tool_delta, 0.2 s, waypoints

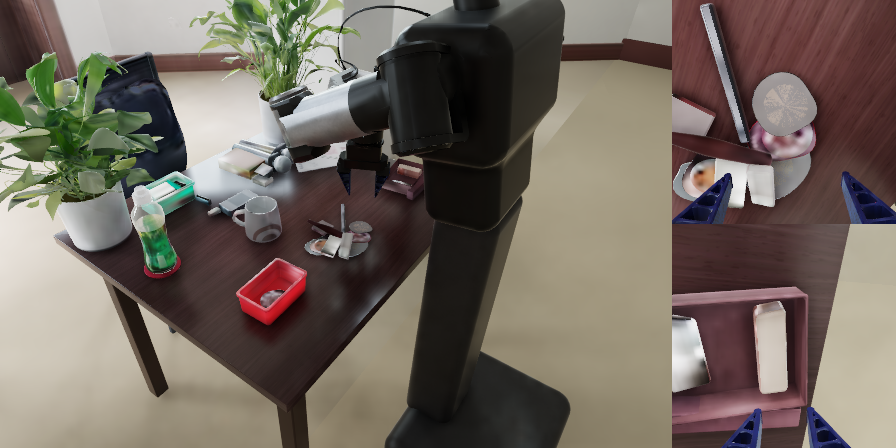R 229 741 1318, 8 98 15, 47 -17 87, 28. L 67 721 1052, 0 100 0, 99 0 -16, 67. Camera 843, 0 62 79, 100 0 0

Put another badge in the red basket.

R500500500500500500499 L499499502500500500499
